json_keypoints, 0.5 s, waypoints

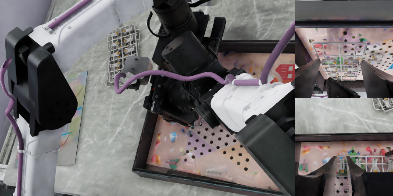R 266 105 60, 3 85 -53, 100 -3 0, 19. L 360 71 51, -2 1 -100, -8 -100 -1, 76. Camera 2 -200 718, 36 44 -82, 21 -90 -39
{"right": {"points": [262.0, 3.8, 123.6, 246.3, 106.1, 59.8, 285.1, 104.7, 59.9]}, "left": {"points": [362.9, 69.3, 171.0, 356.3, 22.5, 50.6, 363.7, 118.7, 51.4]}}

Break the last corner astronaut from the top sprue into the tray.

{"right": {"points": [261.4, 3.3, 119.7, 254.6, 104.8, 55.2, 274.6, 104.1, 55.1]}, "left": {"points": [362.4, 69.1, 171.2, 357.6, 42.0, 51.1, 361.7, 97.9, 51.4]}}
